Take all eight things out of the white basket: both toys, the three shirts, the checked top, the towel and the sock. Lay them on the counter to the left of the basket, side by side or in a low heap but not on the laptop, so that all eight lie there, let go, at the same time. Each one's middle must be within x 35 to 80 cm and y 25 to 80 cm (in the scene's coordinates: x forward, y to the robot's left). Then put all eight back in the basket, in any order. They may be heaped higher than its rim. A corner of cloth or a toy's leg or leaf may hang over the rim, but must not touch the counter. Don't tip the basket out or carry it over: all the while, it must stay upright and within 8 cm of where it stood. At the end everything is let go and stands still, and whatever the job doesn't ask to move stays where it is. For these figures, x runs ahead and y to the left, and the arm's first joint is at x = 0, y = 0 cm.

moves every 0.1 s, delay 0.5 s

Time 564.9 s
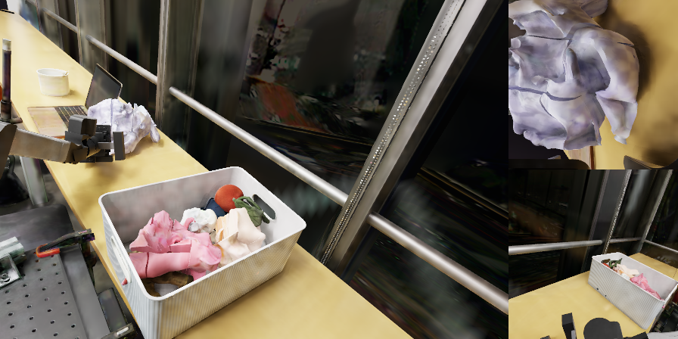C529 R381626465486532594518594470072

hold
hold
hold
R500499500500500500494
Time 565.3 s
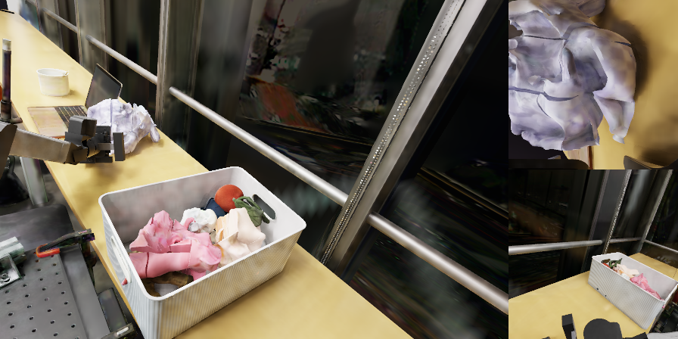C529 R381626465486533593518594470072

R500499500500500500494
R500499500500500500488
R500498500500500500488
R500498500500500500488
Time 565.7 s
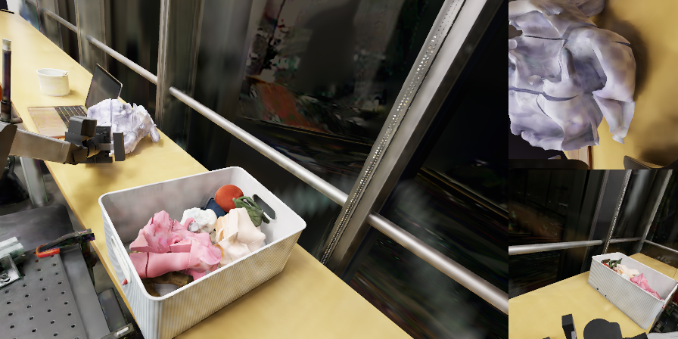C529 R381626465486533593518594470072

R500499500500500500488
R500499500500500500488
R500498500500500500488
R500499500500500500494
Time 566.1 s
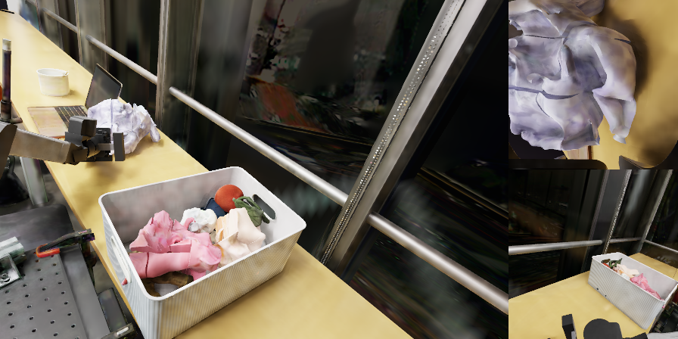C529 R381626465486533593518594470054

R500498500500500500488
R500499500500500500489
R500499500500500500488
R500499500500500500495
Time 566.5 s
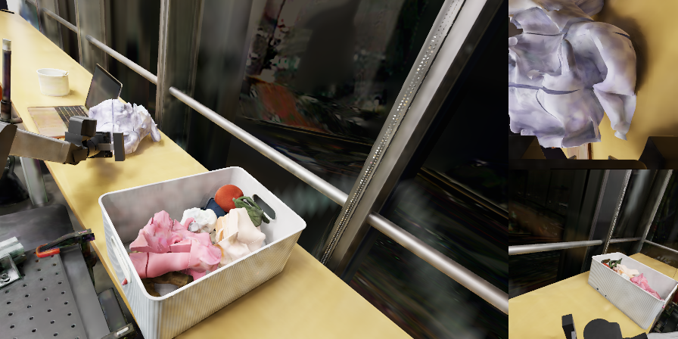C529 R381626465486533593518594470034

R500499500500500500494
R500499500500500500495
R500499500500500500495
R500499500500500500495
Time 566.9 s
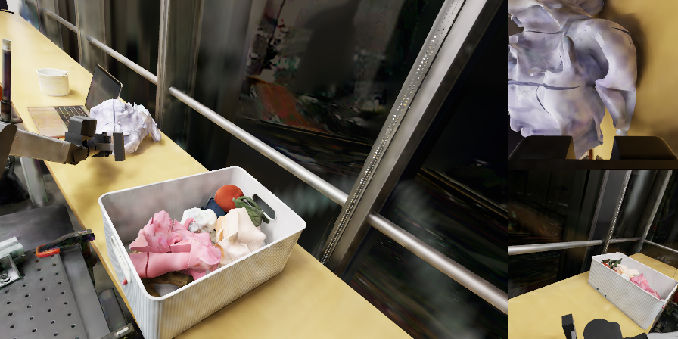C529 R381626465486532594518594470010

R500499500500500500504
hold
hold
hold
